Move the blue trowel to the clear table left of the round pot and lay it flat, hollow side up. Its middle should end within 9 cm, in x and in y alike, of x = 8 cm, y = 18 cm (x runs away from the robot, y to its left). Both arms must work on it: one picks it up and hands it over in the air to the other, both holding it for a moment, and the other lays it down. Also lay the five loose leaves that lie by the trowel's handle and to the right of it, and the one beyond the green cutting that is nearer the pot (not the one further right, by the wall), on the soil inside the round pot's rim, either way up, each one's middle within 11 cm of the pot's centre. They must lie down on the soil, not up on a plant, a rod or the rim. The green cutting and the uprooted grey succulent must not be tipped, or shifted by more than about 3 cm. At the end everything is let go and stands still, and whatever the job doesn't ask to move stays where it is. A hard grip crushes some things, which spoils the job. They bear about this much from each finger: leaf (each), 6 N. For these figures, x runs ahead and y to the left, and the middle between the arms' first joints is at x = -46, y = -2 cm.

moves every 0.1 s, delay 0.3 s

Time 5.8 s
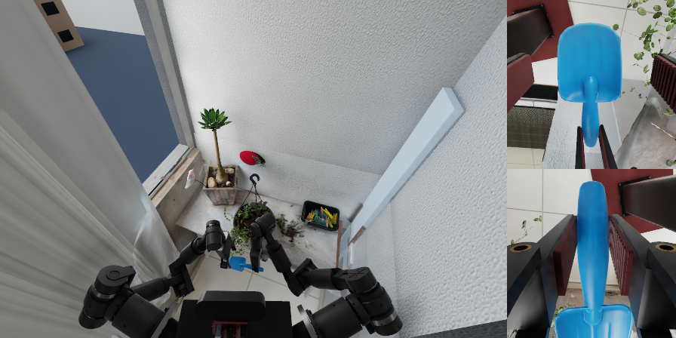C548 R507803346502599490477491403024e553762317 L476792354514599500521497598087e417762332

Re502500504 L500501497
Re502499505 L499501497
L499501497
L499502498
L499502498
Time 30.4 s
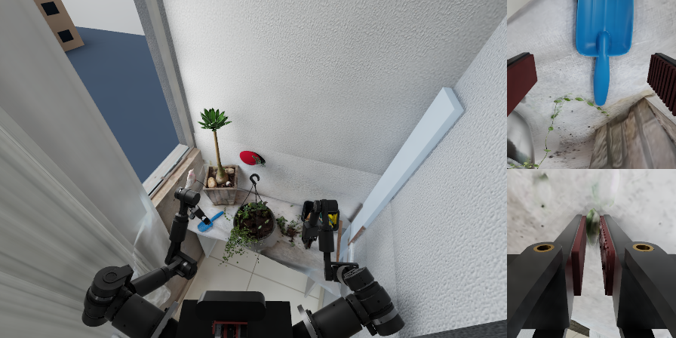C548 R584815382504599485596500528011e595769331 L430793415513597519430495572084e412760341

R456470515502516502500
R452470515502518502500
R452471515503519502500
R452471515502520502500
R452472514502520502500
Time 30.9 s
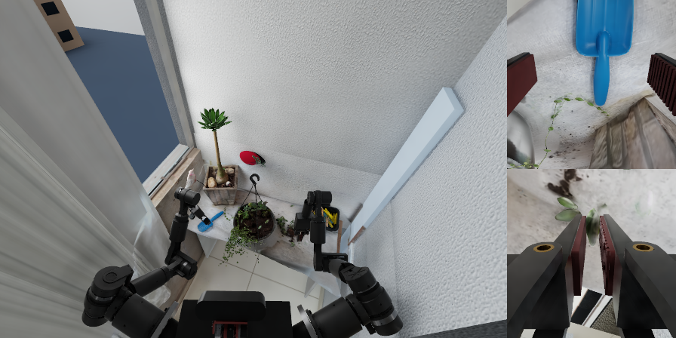C548 R568801388499599488600501503011e582762340 L430793415513597519430495572084e412760341

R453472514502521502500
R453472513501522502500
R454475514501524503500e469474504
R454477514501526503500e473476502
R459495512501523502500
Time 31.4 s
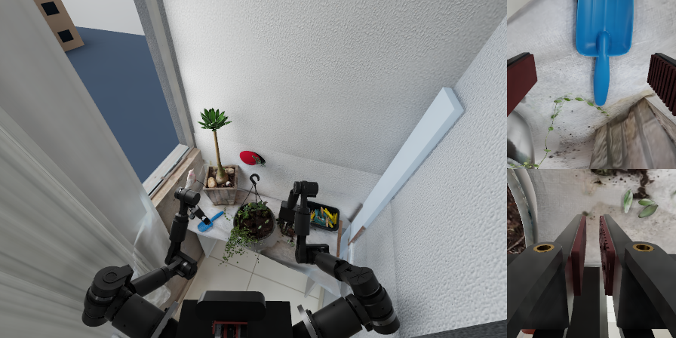C548 R544787396493599493593504462011e561750344 L430793415513597519430495572084e412760341

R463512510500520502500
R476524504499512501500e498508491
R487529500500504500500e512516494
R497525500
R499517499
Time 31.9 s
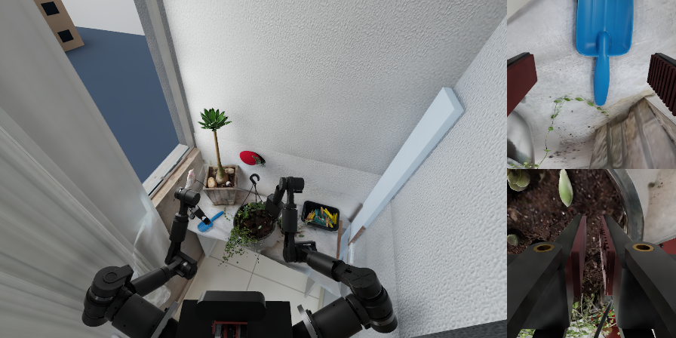C548 R523784402487599498567508426011e548742342 L430793415513597519430495572084e412760341

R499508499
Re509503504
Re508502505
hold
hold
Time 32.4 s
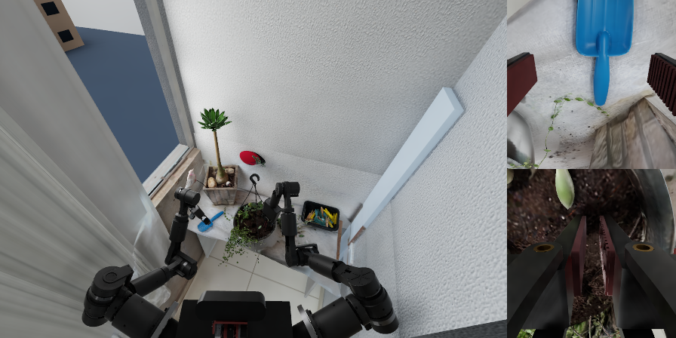C548 R521792403487599499565508424011e550747340 L430793415513597519430495572084e412760341

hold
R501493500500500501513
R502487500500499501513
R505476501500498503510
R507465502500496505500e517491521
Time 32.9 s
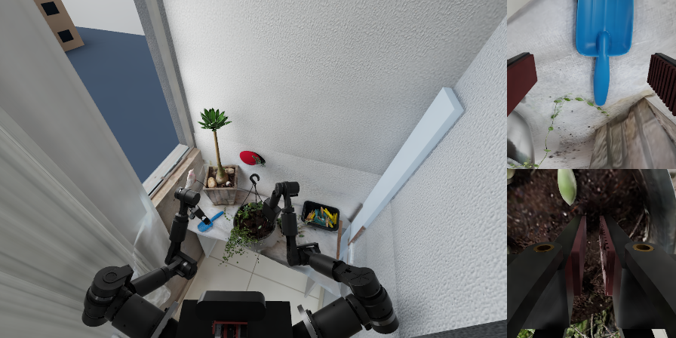C548 R521792402487599499565508424012e553747341 L430793415513597519430495572084e412760341

R521469497502490506500e531500521
R536477491503484506500
R542503485502485501500
R542525482502487496500
R538538479501489493500
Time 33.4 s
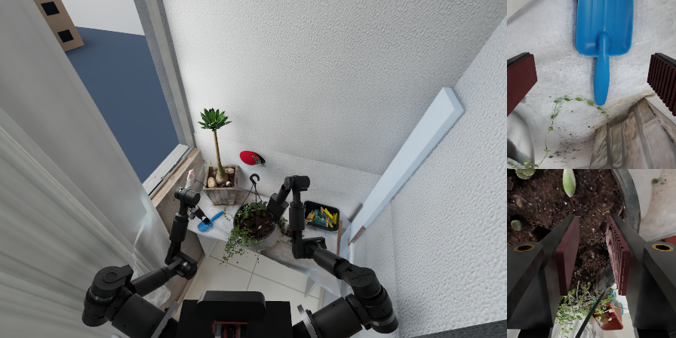C548 R527779401479598498574514434022e560746347 L430793415513597519430495572084e412760341

R535542480500491492500
R530541482500493492500
R526539483500494492500
R520534487500495493500
R515529490500497494500
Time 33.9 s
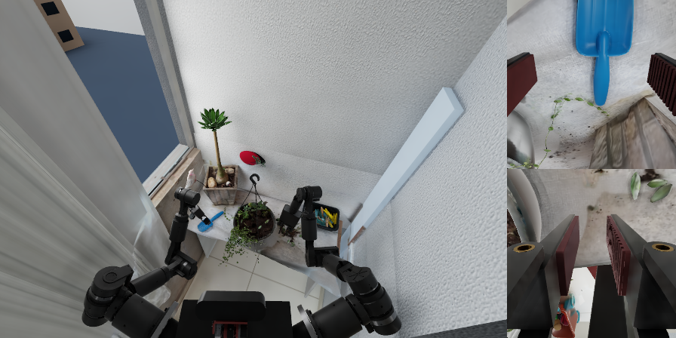C548 R546793391488599496587508452022e575759342 L430793415513597519430495572084e412760341

R509520493500499497500
R504513496500499499500e511505495
R501506499e508501500
R501502500
hold
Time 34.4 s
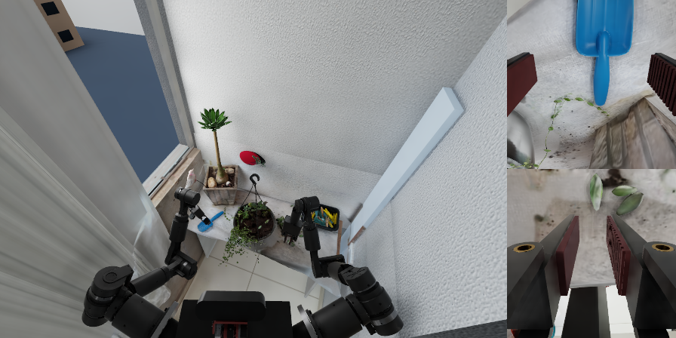C548 R554808386498600496591500458022e583766334 L430793415513597519430495572084e412760341

hold
R500505500
R500510500500501500500
R500514500
R500516501
R502513504499501499500
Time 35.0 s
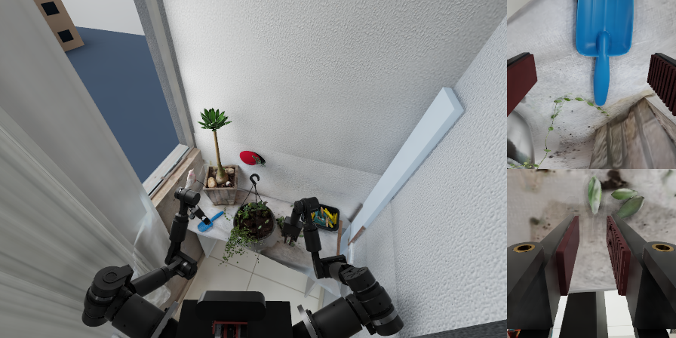C548 R555810386498600496591500458022e585767333 L430793415513597519430495572084e412760341

R504510508
R505505510
R505501511
R504500509
R503500506
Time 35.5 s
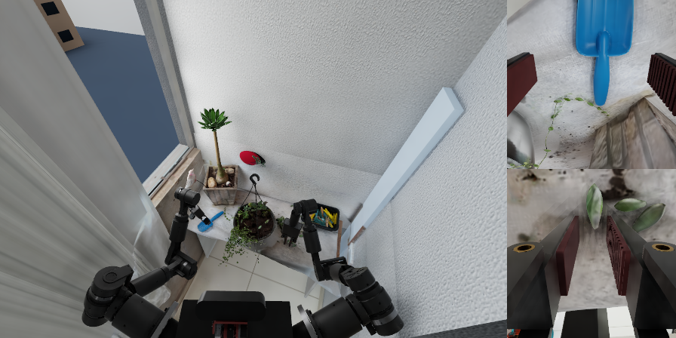C548 R555816388499600494590499457022e585768331 L430793415513597519430495572084e412760341

R502500503
R501500502
hold
hold
hold
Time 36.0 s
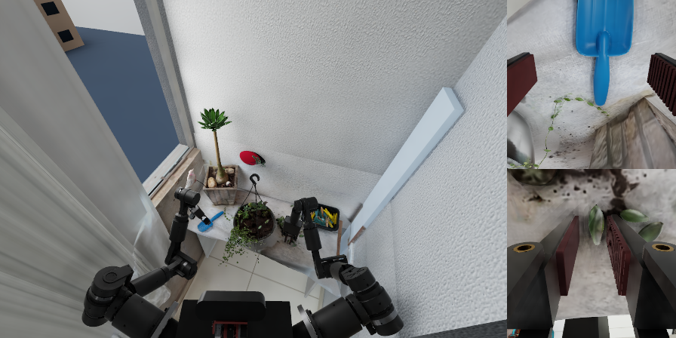C548 R556816391499600495590499457022e586767333 L430793415513597519430495572084e412760341

hold
R501500500500500500489
R501500500500500500489
R500499501501500500492
hold
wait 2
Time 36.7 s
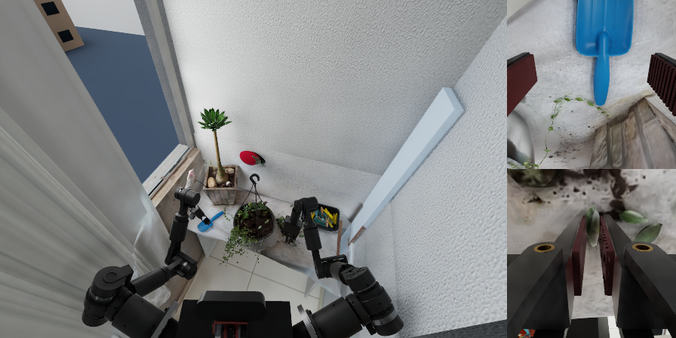C548 R557816391499600495590499457010e586767333 L430793415513597519430495572084e412760341

R500495500
R500489500
R498477501500501501500
R496467503
R489458505501501503500
R482453506501503505500
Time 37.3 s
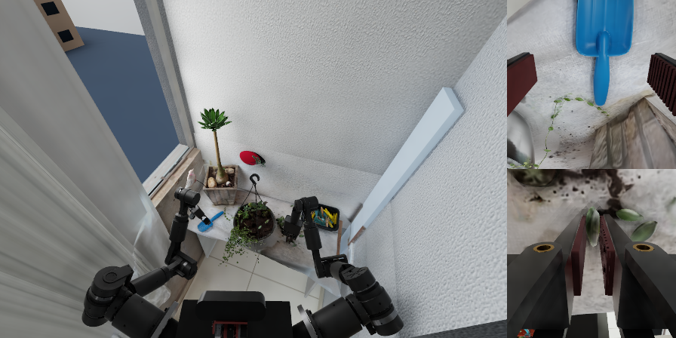C548 R557813391499600495590499457011e585766335 L430793415513597519430495572084e412760341

R474454508501505507500
R468457509501505508500
R461465510501507509500
R457471511501509509500
R454481512499512507500
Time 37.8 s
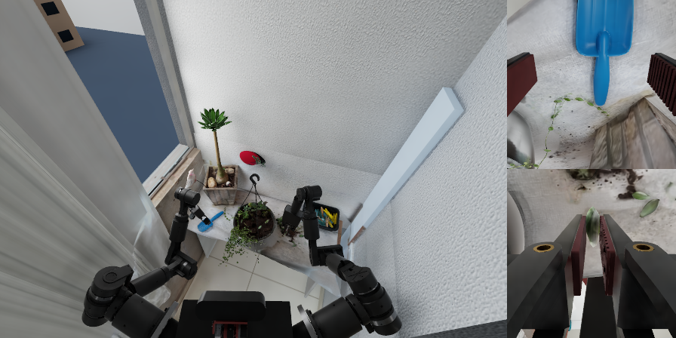C548 R549792394491600496587506452011e578757344 L430793415513597519430495572084e412760341

R451489514498515505500
R462505512498514499500
R475518509498513494500e485492498
R487523505498508494500e497499498
R495524502499503495500
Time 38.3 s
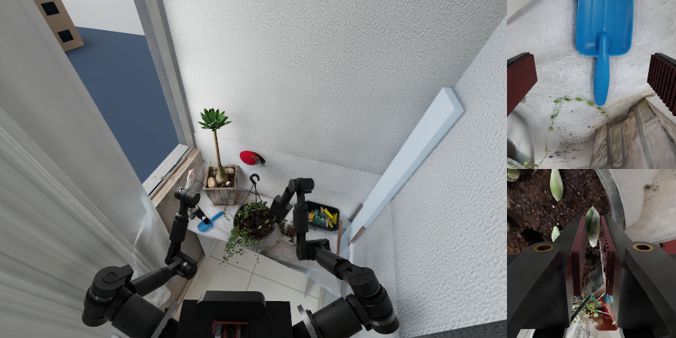C548 R527782401479598499572515432011e563749347 L430793415513597519430495572084e412760341

R498518501500502497500
R498512500
R500506500e508503502
Re507501504
hold
